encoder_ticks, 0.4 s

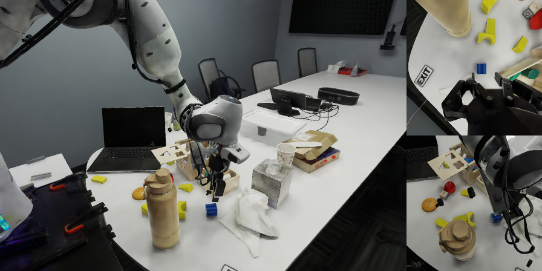R joints -20 47 0 -106 1 146 12, 550 -198 93, -12 7 -99, 56 83 -1, 60. Camera 124 -655 630, 57 69 -44, 76 -64 -1
1815,2584,2048,844,2054,3710,2180,60

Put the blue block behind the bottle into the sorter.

1819,2575,2044,826,2058,3724,2169,60
